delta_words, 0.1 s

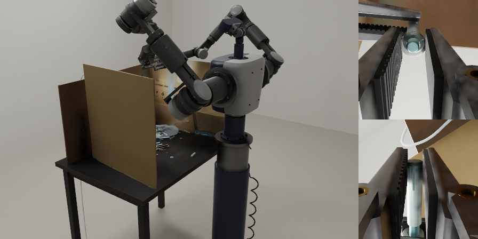R -200 393 1953, -91 20 -35, 35 83 -43, 10. L -193 358 1896, -27 53 80, -86 25 -45, 15. Camera 870, 0 34 94, 100 0 0

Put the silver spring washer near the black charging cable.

R up 1 near 1 close 10 L down 2 away 2 tipaway 0 close 3
